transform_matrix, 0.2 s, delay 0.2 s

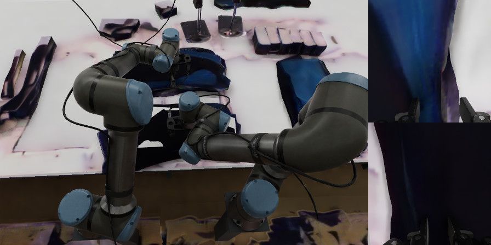R 309 -89 49, 0 0 -100, 100 5 0, 26. L 662 -20 68, 0 0 -100, -100 -3 0, 51. Camera -185 -46 996, 54 -2 -84, -4 -100 0
right matrix: -0.045 0.999 -0.004 0.309 0.999 0.045 0.004 -0.089 0.004 -0.004 -1.000 0.049; gripper: 0.026
left matrix: 0.032 -0.999 0.003 0.662 -0.999 -0.032 0.000 -0.020 0.001 -0.003 -1.000 0.068; gripper: 0.051

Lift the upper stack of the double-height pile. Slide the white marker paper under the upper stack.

right matrix: -0.046 0.999 0.001 0.308 0.999 0.046 -0.002 -0.090 -0.002 0.001 -1.000 0.050; gripper: 0.000
left matrix: 0.032 -0.999 0.000 0.660 -0.999 -0.032 -0.002 -0.020 0.002 0.000 -1.000 0.069; gripper: 0.000
